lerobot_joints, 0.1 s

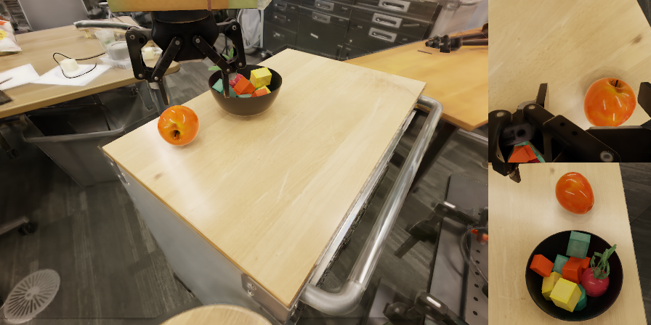R joints 6 21 11 -98 -5 119 57, 627 182 125, 0 0 -100, 62 79 0, 88. Camera 359 392 313, 46 -54 -70, -78 -63 -2
{"j1.pos": 6.3, "j2.pos": 21.2, "j3.pos": 11.0, "j4.pos": -97.6, "j5.pos": -4.6, "j6.pos": 118.6, "j7.pos": 57.2, "grip.pos": 100}

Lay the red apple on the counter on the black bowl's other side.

{"j1.pos": 8.2, "j2.pos": 28.8, "j3.pos": 9.0, "j4.pos": -85.6, "j5.pos": -5.6, "j6.pos": 113.5, "j7.pos": 66.2, "grip.pos": 100}
